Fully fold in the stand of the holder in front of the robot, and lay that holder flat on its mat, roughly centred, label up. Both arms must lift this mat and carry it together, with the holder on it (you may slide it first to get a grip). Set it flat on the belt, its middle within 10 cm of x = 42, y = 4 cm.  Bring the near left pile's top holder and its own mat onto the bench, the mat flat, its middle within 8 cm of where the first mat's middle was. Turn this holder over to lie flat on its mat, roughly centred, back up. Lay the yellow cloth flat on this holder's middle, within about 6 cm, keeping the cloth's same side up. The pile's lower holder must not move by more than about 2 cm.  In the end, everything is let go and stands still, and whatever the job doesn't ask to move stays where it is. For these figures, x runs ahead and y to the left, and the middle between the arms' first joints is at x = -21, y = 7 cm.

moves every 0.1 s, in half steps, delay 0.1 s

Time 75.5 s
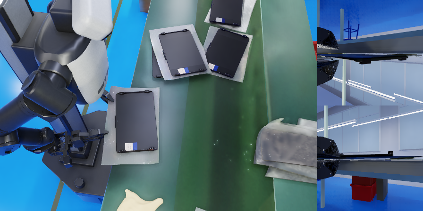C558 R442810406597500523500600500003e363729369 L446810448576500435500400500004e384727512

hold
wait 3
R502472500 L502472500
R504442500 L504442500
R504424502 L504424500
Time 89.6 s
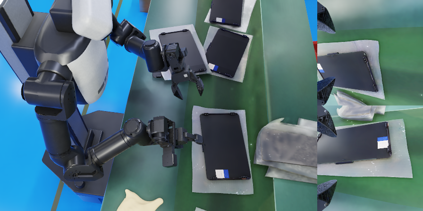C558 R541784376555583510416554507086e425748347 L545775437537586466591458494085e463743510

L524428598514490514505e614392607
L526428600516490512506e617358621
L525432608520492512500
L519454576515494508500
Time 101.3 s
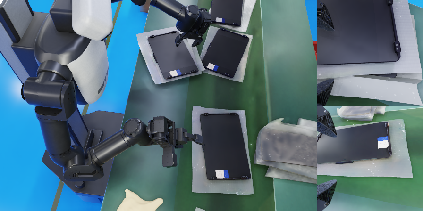C558 R541784376555583510416554507086e425748347 L540799537468594512593528524093e483708537

L505442507
L501480508
L494500503
hold
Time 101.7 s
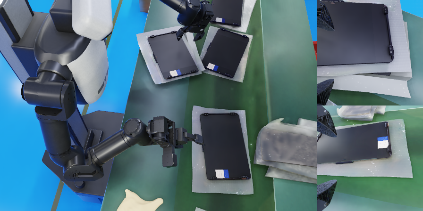C558 R541784376555583510416554507086e425748347 L541792538469594513593528524093e483701541

hold
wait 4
L473482493500502484491
L444464487500502470491
L425452483502504466483
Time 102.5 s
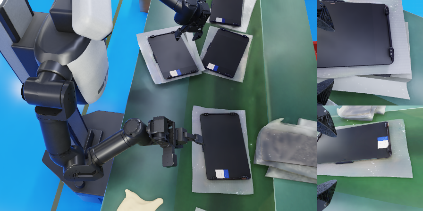C558 R541784376555583510416554507086e425748347 L536789537479597513595517525087e476697546

L425452479502506466487
L444466483501506474484
L463478490502504484489
L475486491501502488493
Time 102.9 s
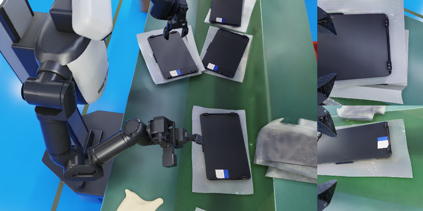C558 R541784376555583510416554507086e425748347 L525782534498599515597498523070e461688557

L475486491501502488500
L475486491500502486500
L479490490499502488500
L477492493496502486493
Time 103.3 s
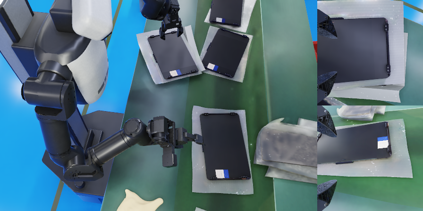C558 R541784376555583510416554507086e425748347 L520780532505598518597491522067e454689559

L473490495496502482493e402570508
L469490494494504481494e384580506
L452490504496498480500e376566505
L449486514500496482500e391536501
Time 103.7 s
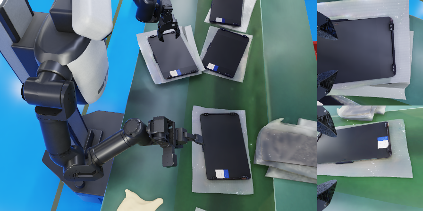C558 R541784376555583510416554507086e425748347 L517778530517597516596480520061e445694560

L464496502499498492500
L477498495501500492495
L479496494500500486495
L469500490498500486500
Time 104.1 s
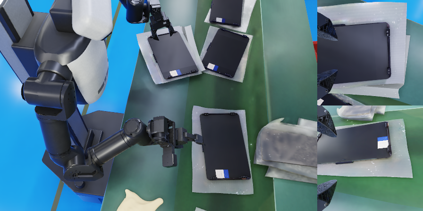C558 R541784376555583510416554507086e425748347 L511777530525596516594472521057e431698559

L467500492500500486500
L467498492500502486500
L477500493499500492500
L477502495499500492500
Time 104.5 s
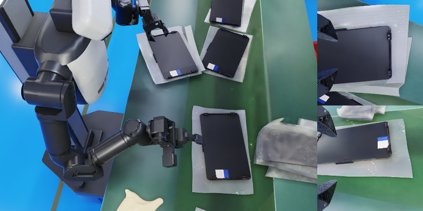C558 R541784376555583510416554507086e425748347 L506777528534593516591463520056e418700557

L479500494501500488500
L465506492501500488500e424510473
L467504492501500488500e420508467
L463508490499500488500
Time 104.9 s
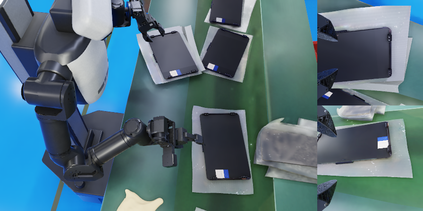C558 R541784376555583510416554507086e425748347 L502777527542589517587455519056e408700553

L477504495499500492500
L473506495499500494492
L477502495501500488492
L465508492501500488494
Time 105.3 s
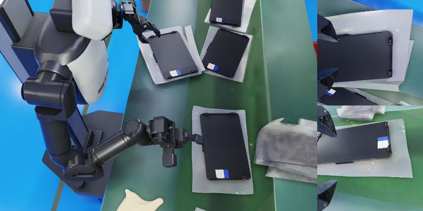C558 R541784376555583510416554507086e425748347 L498777526550585516583448518051e396698547

L465508492501500488500e425484449
L463510492501500490500e427482444
L474508499499498494500
L474510499499498494500
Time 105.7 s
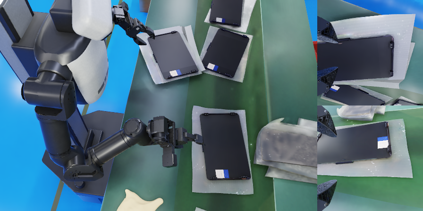C558 R541784376555583510416554507086e425748347 L492778524556581516579442518049e384694539

L475508497501500488500
L465514496501500488500
L463516496501500490500e456474453
L465516496501500490500e460478452
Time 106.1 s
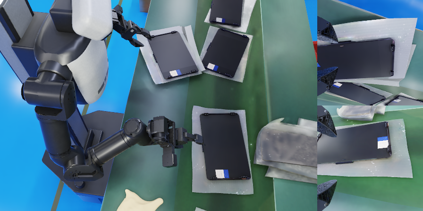C558 R541784376555583510416554507086e425748347 L488779523564575516573434516049e377689533

L474512499501498492500
L474516499501498494491
L475518495501500492491
L471522495501500490493
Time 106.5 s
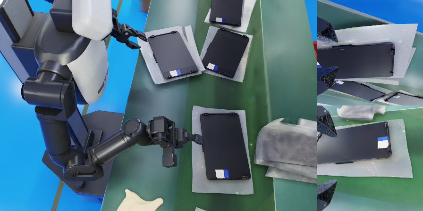C558 R541784376555583510416554507086e425748347 L484781522569570517568429516043e372686527

L471522495501500490500
L469524498501500492500
L473520497501500492500
L477516497501500494500
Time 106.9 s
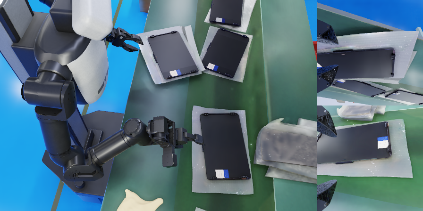C558 R541784376555583510416554507086e425748347 L479785521575564517562423516041e370685524

L481516496499500494500e503498506
L484516498499500494500e505500511
L484518498502502496500
L486516498502500496500
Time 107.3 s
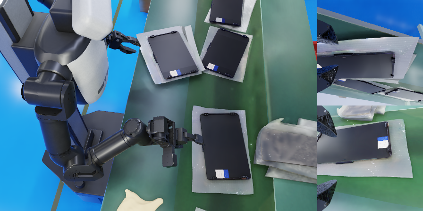C558 R541784376555583510416554507086e425748347 L476788521578560517559420515041e370685524

L489514495500500496500
L489512495500500496500
L490510499500500496500e505504509
L492508499500500496500e507504511
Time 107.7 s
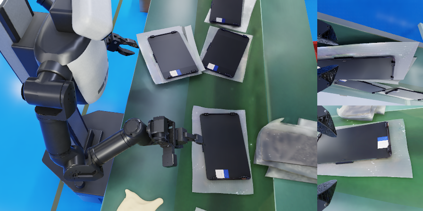C558 R541784376555583510416554507086e425748347 L474790520579558517556419516041e370686524

L494508497
L492510497502500496500
L494508499
L492510499500500496500
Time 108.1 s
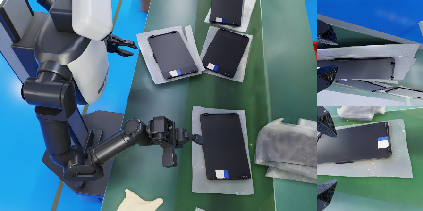C558 R541784376555583510416554507086e425748347 L473792520581557517555418515041e371687525

L494506499
L492508499e505504507
L494506499500500496500e505506507
L494508497
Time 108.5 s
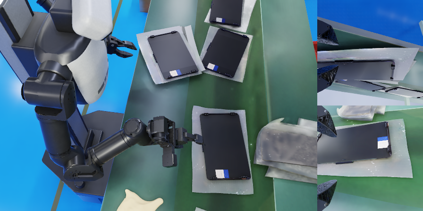C558 R541784376555583510416554507086e425748347 L472792519582554517552416515041e371688525

L494510497502500496500
L496506498
L498504498
hold
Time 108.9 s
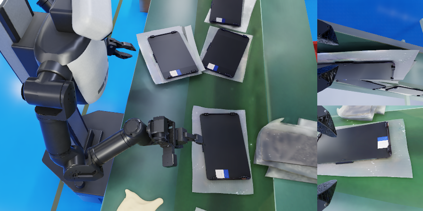C558 R541784376555583510416554507086e425748347 L471794519583553517551415515041e371690525

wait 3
L506508503500500498500
L514518502501502494500
L519524504501502494500
L518526502501500494500
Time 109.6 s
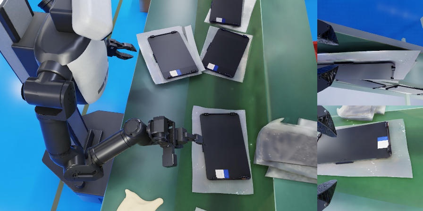C558 R541784376555583510416554507086e425748347 L473797520585550517549414514041e372693524

L520524502501500494500
L518524502501500494500
L516518502501500494500
L518516502
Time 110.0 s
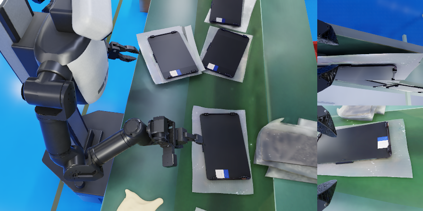C558 R541784376555583510416554507086e425748347 L476801520587546517545412513041e374700524

L523514503502500496500
L525512503
L523512503
L521510504500500498500
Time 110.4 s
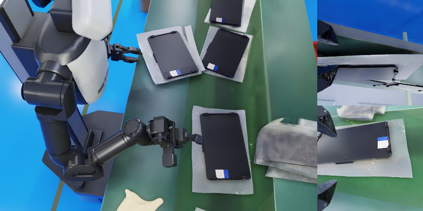C558 R541784376555583510416554507086e425748347 L481804521588545518543411512041e375705524

L519506506
L519502504
L519500504
L517500504
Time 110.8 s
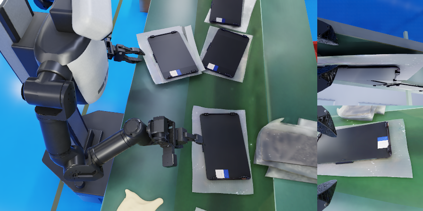C558 R541784376555583510416554507086e425748347 L484805521588544518542410513041e377708524

L515500504
L513500505
L511498505
L511498505
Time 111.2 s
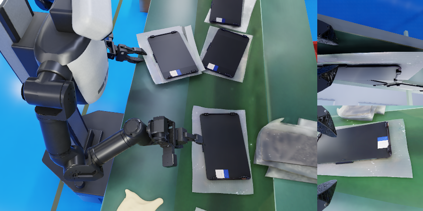C558 R541784376555583510416554507086e425748347 L486805521588544518542410513041e378709524

L511500505
L513498505
L513500505
L513500505
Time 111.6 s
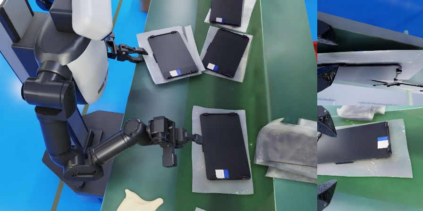C558 R541784376555583510416554507086e425748347 L488805522588544518542410513041e378710525

L513498505
L511500505
L511500505
L511500505
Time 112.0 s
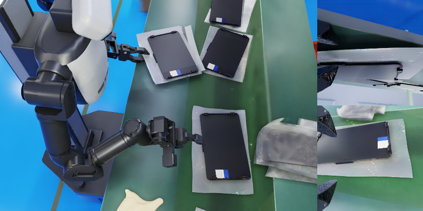C558 R541784376555583510416554507086e425748347 L490805522588544518542410513041e379711525

L509500505
L504500503
hold
hold
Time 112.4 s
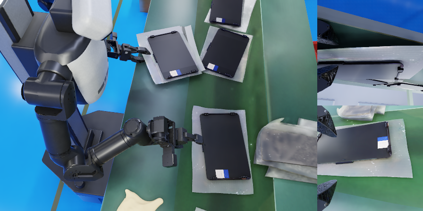C558 R541784376555583510416554507086e425748347 L491805522588544518542410513041e380712525

hold
L502492504505500487489
L504484502509500475489
L500488496509500471480
L502488496508500469485
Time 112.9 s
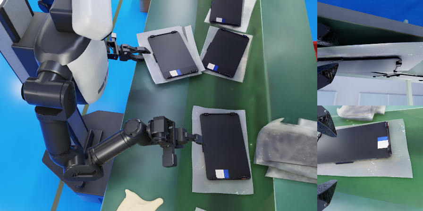C558 R541784376555583510416554507086e425748347 L492801523594527520526404507026e380716522

L502488496508500469472
L502488496506500469478
L502496496504500483487
L500504496
